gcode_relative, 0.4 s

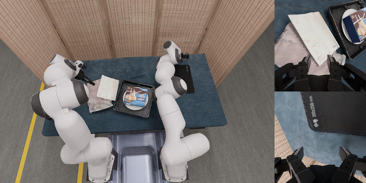R 818 -423 53, 21 -57 -79, 16 82 -55, 77. L 521 346 155, -3 -51 -86, -61 -67 42, 36. Camera -126 -23 1209, 47 1 -88, -1 -100 -2

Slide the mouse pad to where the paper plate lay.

T1 G91 G1 X-3.4 Y-0.3 Z-14.4 A0.2 B-0.3 C-0.2 S76.3
T2 G91 G1 X37.6 Y3.3 Z-5.9 A-8.4 B9.2 C9.2 S35.9
